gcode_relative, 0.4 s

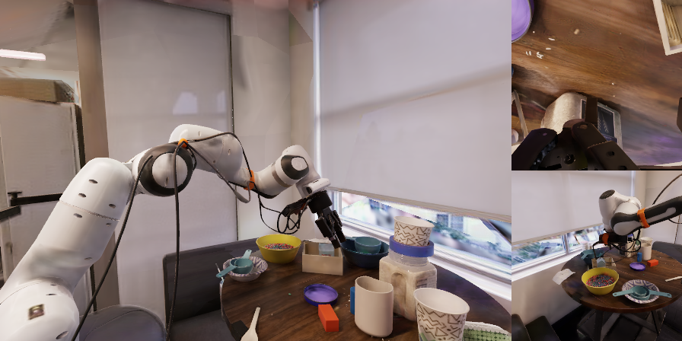R 747 32 121, 23 -44 -87, 87 49 -2, 57. Camera 172 -554 407, 43 90 -7, 90 -44 -2

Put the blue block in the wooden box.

G91 G1 X-26.3 Y-50.4 Z-11.7 A-0.2 B-0.1 C-10.4 S58.2
